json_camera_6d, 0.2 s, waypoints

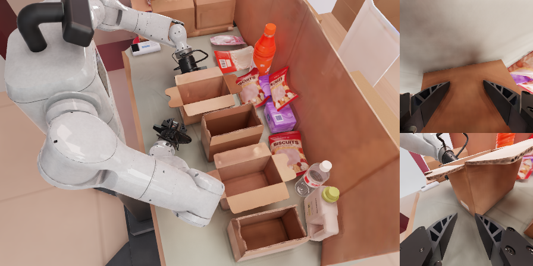R -95 -40 1120, 20 -58 79, 92 40 5, 38. L -9 -181 1204, 33 92 18, 94 -34 -2, 82. Camera 993, 0 -51 -86
{"right": {"position": [-0.095, -0.040, 1.120], "rotation": [0.346, -0.711, -0.613, 0.916, 0.398, 0.055], "gripper": 0.038}, "left": {"position": [-0.009, -0.181, 1.204], "rotation": [-0.046, -0.178, 0.983, 0.942, -0.336, -0.017], "gripper": 0.082}}

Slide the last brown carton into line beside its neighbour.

{"right": {"position": [-0.095, -0.040, 1.120], "rotation": [0.345, -0.711, -0.612, 0.916, 0.398, 0.054], "gripper": 0.039}, "left": {"position": [-0.006, -0.176, 1.203], "rotation": [-0.045, -0.176, 0.983, 0.943, -0.334, -0.017], "gripper": 0.082}}
